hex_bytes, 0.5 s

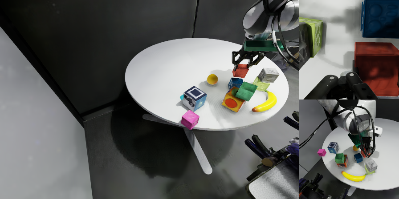R 455 435 616, -1 100 -2, -97 0 26, 48. Camera 524, -6 71 70, 100 8 0

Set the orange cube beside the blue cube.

8008088FD80E8057F7E70
